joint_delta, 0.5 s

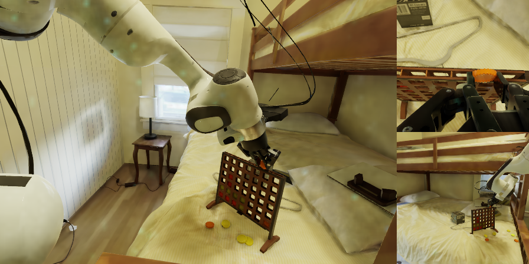R joints 56 27 -68 -127 74 166 128, 632 -189 364, 57 -21 -79, -30 -95 4, 30. Camera 30 -280 641, 83 47 -30, 51 -86 5

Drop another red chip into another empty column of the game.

R484493512505508522505470
